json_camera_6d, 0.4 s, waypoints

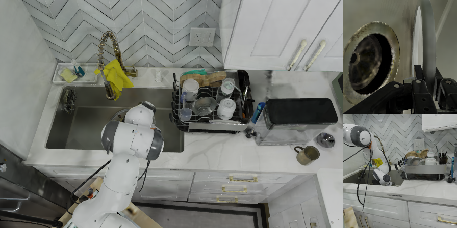R -282 40 1529, -60 -21 77, -41 -75 -52, 12. Camera 1178, 0 -51 -86
{"arm": {"position": [-0.282, 0.040, 1.529], "rotation": [-0.690, 0.623, -0.369, -0.405, -0.754, -0.517], "gripper": 0.012}}

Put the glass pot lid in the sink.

{"arm": {"position": [-0.272, 0.055, 1.535], "rotation": [-0.691, 0.620, -0.372, -0.469, -0.776, -0.422], "gripper": 0.044}}
